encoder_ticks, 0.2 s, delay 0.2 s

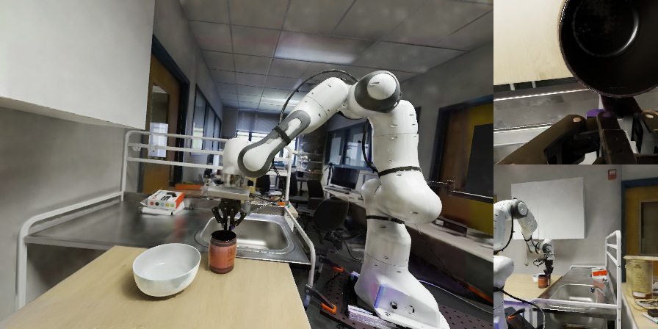R joints 25 7 -2 -131 3 138 86, 482 211 94, -1 2 -100, 91 42 0, 14. Camera 90 731 383, 54 -84 -5, -83 -54 9
2336,2130,2024,553,2078,3619,3028,14

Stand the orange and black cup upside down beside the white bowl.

2333,2130,2022,553,2079,3620,3023,50
